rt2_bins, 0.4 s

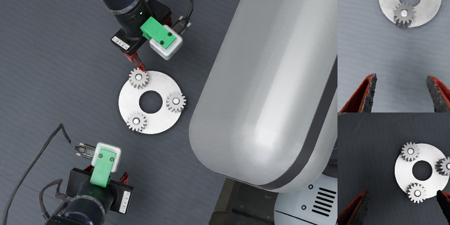R 303 -111 140, -43 17 -89, 37 93 0, 69. L 303 131 110, 4 -47 -88, -100 -7 0, 51. Camera 189 119 960, 6 -16 -99, -93 -36 0

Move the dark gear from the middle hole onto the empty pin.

0 128 123 131 128 128 128 61 128 128 128 128 128 128 112
